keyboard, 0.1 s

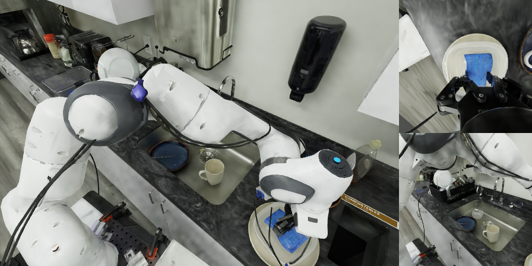R 276 673 249, -1 100 -1, 86 1 50, 54. Camera 744, 0 70 71, 100 0 0

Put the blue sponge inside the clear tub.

> f7 x40
